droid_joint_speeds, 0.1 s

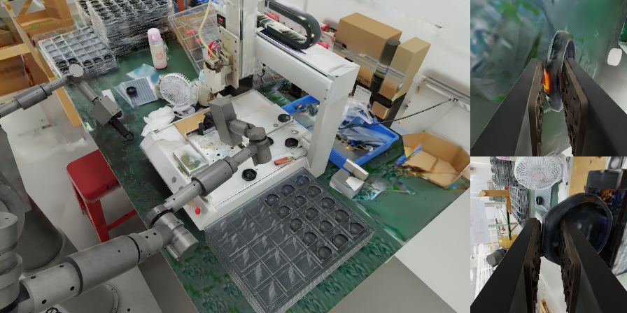R joints 154 -105 -60 -32 57 79 -1, 620 51 257, 1 91 -41, 4 -41 -91, 11. L joints 84 109 -116 -90 -49 84 -9, 383 399 41, 27 -66 -70, 27 -65 71, 10. Camera 176 -721 1007, 40 55 -74, 81 -59 0

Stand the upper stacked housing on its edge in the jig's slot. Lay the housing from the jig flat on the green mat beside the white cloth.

[0.00, 0.01, 0.01, 0.02, 0.01, 0.00, -0.03, 0.92, -0.01, 0.00, -0.01, 0.00, -0.01, 0.02, -0.03, 0.93]
